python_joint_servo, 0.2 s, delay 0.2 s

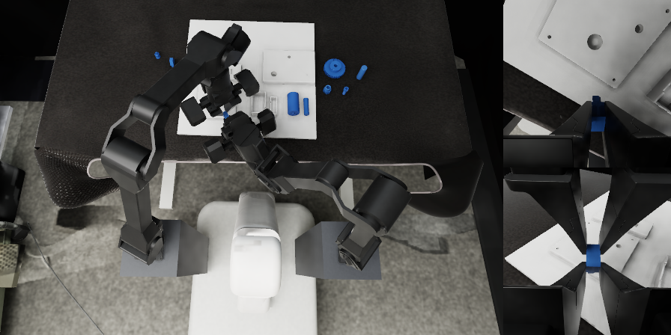R joints 51 101 36 40 17 8, 316 61 66, 77 48 -41, 53 -85 0, 9. L joints -27 115 95 -71 0 -59, 338 75 78, 0 0 -100, 53 -85 0, 9. Camera -46 -7 838, 29 1 -96, 1 -100 0
right.servo_j([0.894, 1.765, 0.636, 0.691, 0.304, 0.146])
right.gripper.move(0.009)
left.servo_j([-0.478, 1.999, 1.661, -1.232, -0.001, -1.035])
left.gripper.move(0.009)

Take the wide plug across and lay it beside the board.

right.servo_j([0.894, 1.765, 0.637, 0.690, 0.305, 0.146])
right.gripper.move(0.022)
left.servo_j([-0.477, 1.999, 1.658, -1.230, -0.001, -1.042])
left.gripper.move(0.004)
